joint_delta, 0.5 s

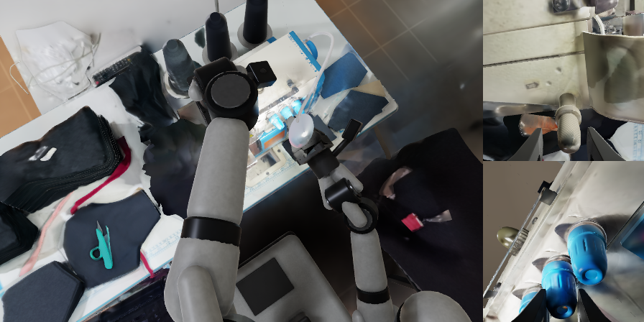R joints 37 -1 20 -142 64 28 2, 451 -272 177, 100 -2 -1, -2 -53 -85, 18. L joints -82 -25 -65 -26 -5 33 -81, 533 -135 246, 0 0 -100, -99 14 0, 26. Camera 320 -45 842, 18 -12 -98, -56 -83 0

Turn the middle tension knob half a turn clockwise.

R491470508516677508574494 L565442685512255667466501
